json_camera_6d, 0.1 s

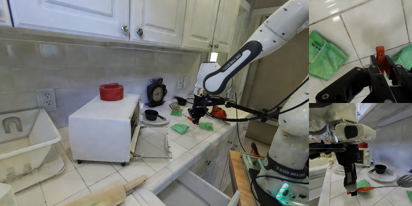R 243 109 888, -8 91 40, -92 9 -39, 17. Camera 435, 6 -95 -31
{"arm": {"position": [0.243, 0.109, 0.888], "rotation": [0.390, 0.400, -0.829, -0.917, 0.087, -0.390], "gripper": 0.017}}

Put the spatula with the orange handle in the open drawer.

{"arm": {"position": [0.249, 0.093, 0.876], "rotation": [0.401, 0.392, -0.828, -0.911, 0.074, -0.406], "gripper": 0.000}}
